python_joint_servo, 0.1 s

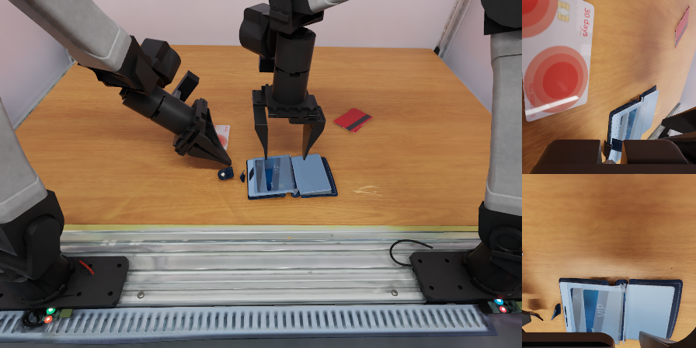R joints 45 115 86 -61 -3 43, 216 -33 56, -3 4 -100, 4 -100 -4, 67. L joints -20 101 43 -10 46 -35, 219 76 37, 0 -77 -64, 9 -64 76, 0. Camera -196 31 425, 70 -3 -71, -3 -100 2
right.servo_j([0.790, 2.012, 1.509, -1.063, -0.048, 0.750])
right.gripper.move(0.067)
left.servo_j([-0.352, 1.761, 0.759, -0.179, 0.808, -0.609])
left.gripper.move(0.000)

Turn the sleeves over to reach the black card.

right.servo_j([0.827, 2.086, 1.593, -1.103, 0.007, 0.806])
right.gripper.move(0.066)
left.servo_j([-0.333, 1.718, 0.768, -0.189, 0.853, -0.579])
